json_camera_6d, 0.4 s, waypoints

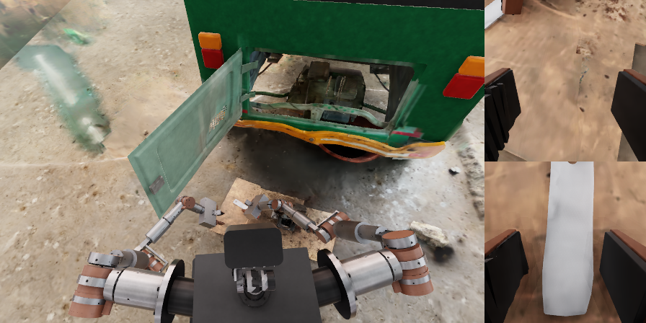R 25 278 1547, -52 21 83, 53 -68 50, 44. L -117 321 1448, 66 43 61, 3 80 -60, 53. Camera 1477, -2 -56 -83
{"right": {"position": [0.025, 0.278, 1.547], "rotation": [-0.671, -0.699, -0.246, 0.528, -0.684, 0.503], "gripper": 0.044}, "left": {"position": [-0.117, 0.321, 1.448], "rotation": [0.747, -0.419, -0.517, 0.031, 0.798, -0.602], "gripper": 0.053}}

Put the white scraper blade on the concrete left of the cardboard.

{"right": {"position": [0.028, 0.280, 1.548], "rotation": [-0.678, -0.694, -0.242, 0.526, -0.689, 0.499], "gripper": 0.042}, "left": {"position": [-0.117, 0.321, 1.448], "rotation": [0.747, -0.419, -0.517, 0.031, 0.798, -0.602], "gripper": 0.051}}
